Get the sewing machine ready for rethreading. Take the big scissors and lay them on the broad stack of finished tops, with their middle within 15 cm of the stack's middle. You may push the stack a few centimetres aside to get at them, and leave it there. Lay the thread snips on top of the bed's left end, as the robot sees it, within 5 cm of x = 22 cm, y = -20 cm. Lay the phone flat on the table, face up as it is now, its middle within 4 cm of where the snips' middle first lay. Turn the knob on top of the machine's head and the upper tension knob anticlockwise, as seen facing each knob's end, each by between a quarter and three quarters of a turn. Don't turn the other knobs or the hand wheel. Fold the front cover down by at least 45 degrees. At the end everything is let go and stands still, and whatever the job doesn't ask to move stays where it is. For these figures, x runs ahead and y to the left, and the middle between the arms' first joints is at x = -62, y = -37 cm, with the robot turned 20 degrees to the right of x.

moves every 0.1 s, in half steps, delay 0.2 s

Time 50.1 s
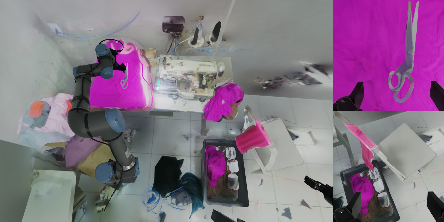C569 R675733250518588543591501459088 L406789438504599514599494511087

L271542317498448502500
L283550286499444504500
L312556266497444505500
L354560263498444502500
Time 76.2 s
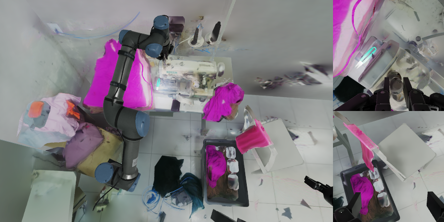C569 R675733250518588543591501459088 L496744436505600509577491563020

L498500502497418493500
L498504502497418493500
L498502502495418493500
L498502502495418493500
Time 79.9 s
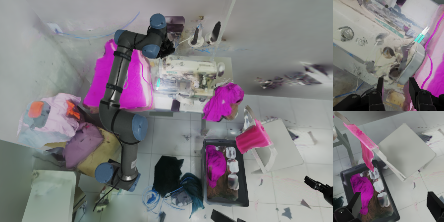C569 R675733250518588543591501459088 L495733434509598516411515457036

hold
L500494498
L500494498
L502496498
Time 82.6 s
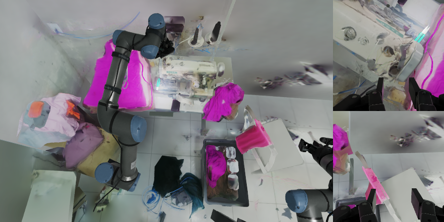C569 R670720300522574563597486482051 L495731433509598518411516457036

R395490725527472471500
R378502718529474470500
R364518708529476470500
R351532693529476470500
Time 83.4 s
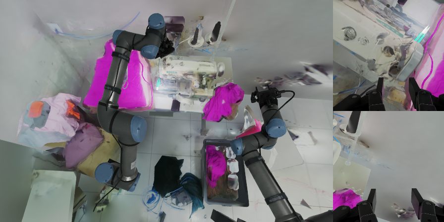C569 R627722375518538591588453502051 L495731433509598518411516457036

R338592583527488481500
R347598561525488481500
R357600543523490483500
R371600526520492486500
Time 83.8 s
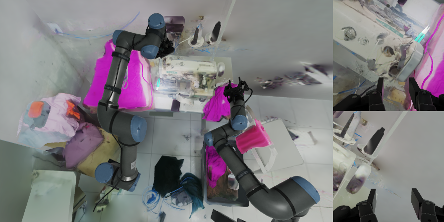C569 R597736394514520597581441501051 L495731433509598518411516457036

R386596513518496488500
R403590504517496491500
R420578497515498491500
R438568493511498494500
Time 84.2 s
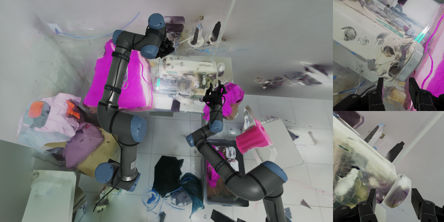C569 R575754398510506599575434496051 L495731433509598518411516457036

R454550492507498495500
R472532493
R487514496
R496504499
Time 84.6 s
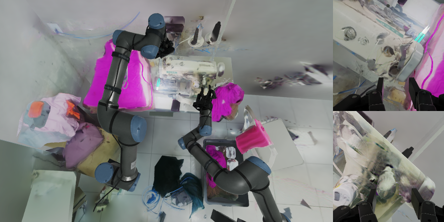C569 R564765397509499600573432493051 L495731433509598518411516457036

hold
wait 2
R500500522
R503498562
R504498579
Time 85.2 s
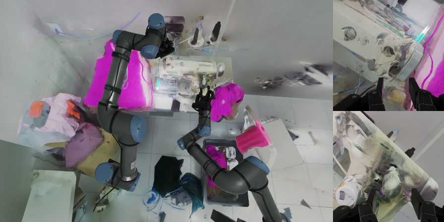C569 R563766397509499600573432493051 L495731433509598518411516457036

R506500552
R503502516
hold
hold
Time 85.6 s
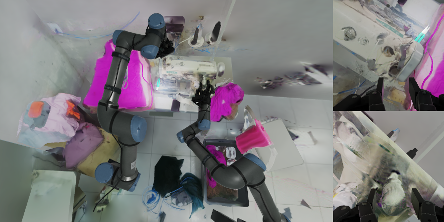C569 R563765407509499600573432493051 L495731433509598518411516457036

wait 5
R500498500500500500486
R500498500500500500486
R500500500500500500486
hold
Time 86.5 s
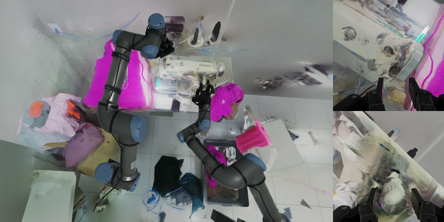C569 R564766407509499600573431493044 L495731433509598518411516457036

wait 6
R500500500498500470500
R500500500495502440500
R500500500493502418500
R500502500493502418500
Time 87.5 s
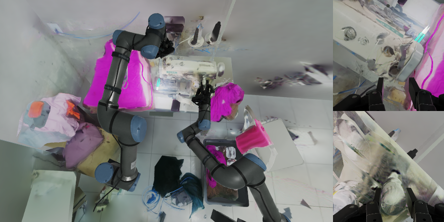C569 R564765407509499600566425493037 L495731433509598518411516457036

R500502500493502418500
R500502500493502418500
R500502500493502418500
R498502500493500418500
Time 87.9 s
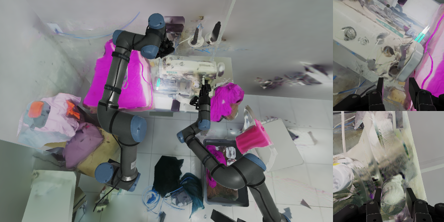C569 R564765407509499600520402497037 L495731433509598518411516457036

R498502500492500416500
R498502500493500418500
R500502500493502418500
R500500500493502418500
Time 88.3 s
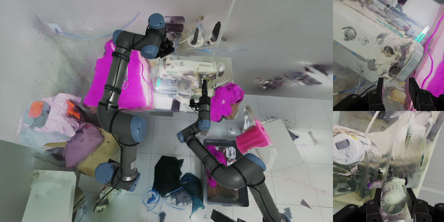C569 R563765407509499600468405501037 L495731433509598518411516457036

R500500500492502416500
R500502500492502416500
R500502500493502418500
R500502500493502418500
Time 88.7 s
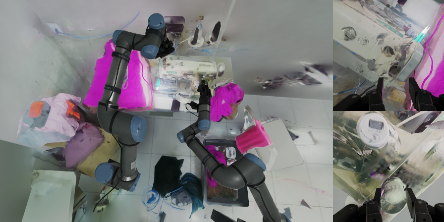C569 R563765407509499600425434506037 L495731433509598518411516457036

R500502500493502418500
R500502500492502416500
R500502500493502418500
R500502502491502418500
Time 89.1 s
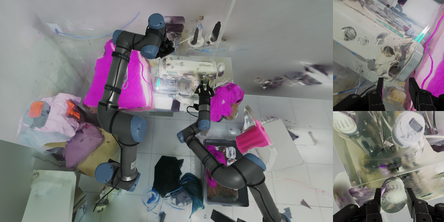C569 R563765407509498600402480509037 L495731433509598518411516457036

R500502502491500418500
R500502500492500416500
R498498500492500416500
R500498500493502418500
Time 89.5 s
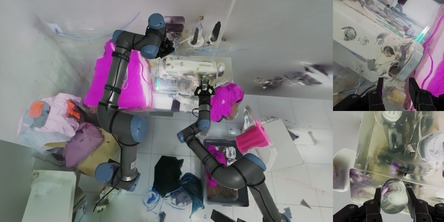C569 R564766408509499600406532509037 L495731433509598518411516457036

R500500500496502448514
R500500500498500478514
R500500500500500500514
hold
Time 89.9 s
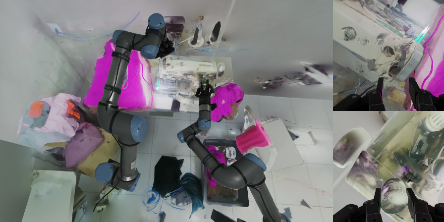C569 R564765407509499600427568507043 L495731433509598518411516457036

hold
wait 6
R498498488
R498496476
R496494466
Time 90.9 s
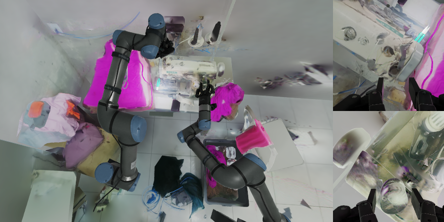C569 R564766407509499600427568507051 L495731433509598518411516457036

R496496468
R496496470
R497498472
R498496478
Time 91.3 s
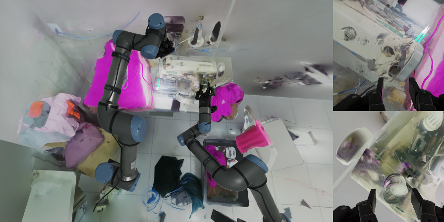C569 R563765402509499600427568507051 L495731433509598518411516457036

R497476460
R497454442
R497460450
R498482478
